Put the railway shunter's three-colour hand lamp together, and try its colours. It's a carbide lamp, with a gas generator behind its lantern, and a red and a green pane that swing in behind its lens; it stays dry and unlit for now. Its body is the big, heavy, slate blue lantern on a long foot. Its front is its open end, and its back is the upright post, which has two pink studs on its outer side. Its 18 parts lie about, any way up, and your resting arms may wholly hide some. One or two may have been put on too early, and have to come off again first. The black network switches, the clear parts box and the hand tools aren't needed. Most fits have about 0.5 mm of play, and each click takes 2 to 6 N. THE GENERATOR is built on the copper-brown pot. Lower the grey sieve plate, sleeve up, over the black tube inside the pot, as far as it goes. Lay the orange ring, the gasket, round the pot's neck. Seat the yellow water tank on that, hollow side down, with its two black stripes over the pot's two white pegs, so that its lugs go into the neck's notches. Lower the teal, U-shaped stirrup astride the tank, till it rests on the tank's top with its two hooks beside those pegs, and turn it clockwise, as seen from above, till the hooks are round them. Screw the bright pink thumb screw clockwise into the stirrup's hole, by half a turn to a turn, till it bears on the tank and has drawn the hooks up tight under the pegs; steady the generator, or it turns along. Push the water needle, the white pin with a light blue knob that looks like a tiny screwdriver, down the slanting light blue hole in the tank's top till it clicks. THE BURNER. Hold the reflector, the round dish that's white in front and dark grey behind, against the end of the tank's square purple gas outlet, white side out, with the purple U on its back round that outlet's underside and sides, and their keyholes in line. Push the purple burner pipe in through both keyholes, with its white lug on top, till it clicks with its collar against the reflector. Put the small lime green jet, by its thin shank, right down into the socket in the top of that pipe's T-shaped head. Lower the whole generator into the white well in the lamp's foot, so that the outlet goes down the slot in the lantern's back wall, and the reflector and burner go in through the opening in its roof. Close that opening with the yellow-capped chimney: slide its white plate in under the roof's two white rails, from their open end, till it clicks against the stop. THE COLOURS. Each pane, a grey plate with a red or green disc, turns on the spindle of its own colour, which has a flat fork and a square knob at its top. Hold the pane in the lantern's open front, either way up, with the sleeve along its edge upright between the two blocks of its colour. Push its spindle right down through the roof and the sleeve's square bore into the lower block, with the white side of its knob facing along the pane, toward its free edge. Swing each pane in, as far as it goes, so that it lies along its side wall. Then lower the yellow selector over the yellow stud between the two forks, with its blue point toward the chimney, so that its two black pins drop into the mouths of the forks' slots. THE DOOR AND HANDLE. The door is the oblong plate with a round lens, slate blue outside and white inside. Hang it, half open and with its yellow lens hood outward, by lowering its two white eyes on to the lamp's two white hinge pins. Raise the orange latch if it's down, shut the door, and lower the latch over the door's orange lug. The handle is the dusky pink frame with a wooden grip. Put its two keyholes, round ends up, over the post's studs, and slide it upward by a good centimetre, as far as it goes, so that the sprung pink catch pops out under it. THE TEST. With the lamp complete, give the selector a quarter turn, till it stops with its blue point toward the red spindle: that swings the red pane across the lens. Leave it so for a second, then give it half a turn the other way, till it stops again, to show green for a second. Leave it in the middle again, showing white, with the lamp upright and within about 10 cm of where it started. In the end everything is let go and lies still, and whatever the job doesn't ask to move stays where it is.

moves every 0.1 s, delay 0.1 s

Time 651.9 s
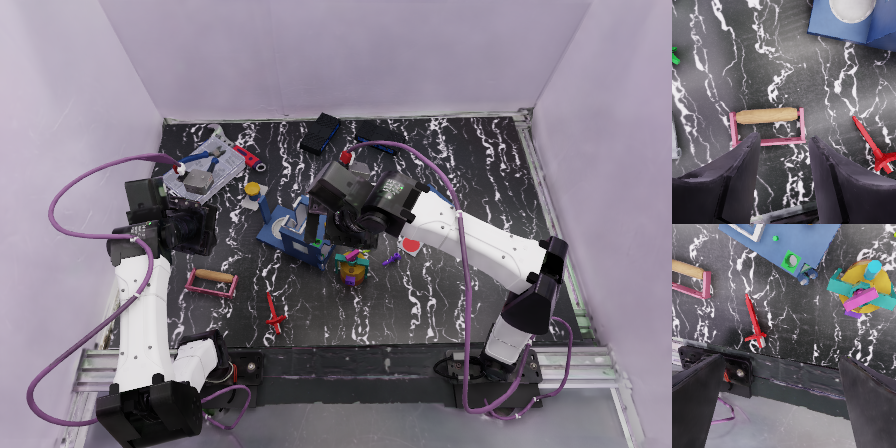C560 R488686342476586544596528497085 L429694356519576563596498473035

R518526509520525482500
R521536514517520482500
R523543517514516483500
R522542519511512485500
